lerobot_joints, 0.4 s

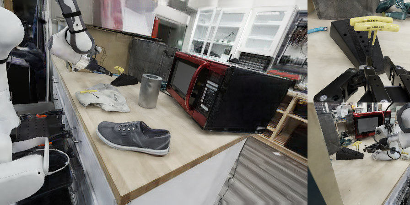R joints 51 5 -20 -150 -152 139 -12, 500 229 77, 90 16 -41, 17 -99 -1, 25. Camera 127 -662 311, 61 70 -37, 78 -59 19
{"j1.pos": 50.9, "j2.pos": 5.1, "j3.pos": -20.2, "j4.pos": -150.0, "j5.pos": -151.6, "j6.pos": 138.5, "j7.pos": -12.1, "grip.pos": 28}

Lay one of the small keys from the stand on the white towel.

{"j1.pos": 49.7, "j2.pos": 12.6, "j3.pos": -20.2, "j4.pos": -142.7, "j5.pos": -153.9, "j6.pos": 139.9, "j7.pos": -8.7, "grip.pos": 28}
